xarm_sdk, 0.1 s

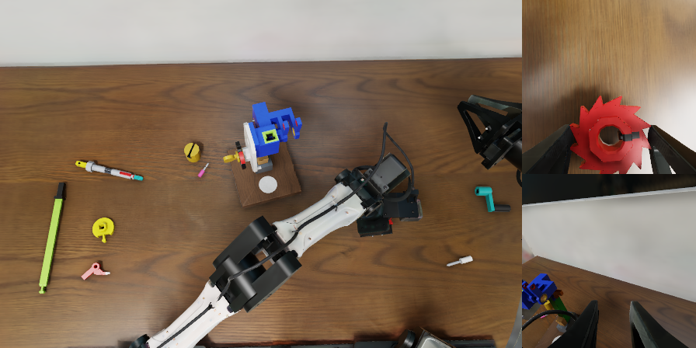R 377 -296 393, 82 56 -13, 53 -82 -20, 23. L 292 -241 37, -3 -47 -88, -100 3 2, 53. Camera 50 42 932, 38 -1 -93, -3 -100 0
right.set_servo_cartesian([376.6, -295.7, 392.6, -123.2, -76.5, -23.3])
right.set_gripper_position(220)
left.set_servo_cartesian([291.9, -241.4, 36.5, 178.6, -28.1, -91.3])
left.set_gripper_position(502)

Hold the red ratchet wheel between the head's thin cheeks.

right.set_servo_cartesian([376.5, -292.9, 392.9, -123.0, -76.5, -22.9])
right.set_gripper_position(218)
left.set_servo_cartesian([309.5, -206.7, 129.4, 184.1, -34.3, -95.2])
left.set_gripper_position(118)
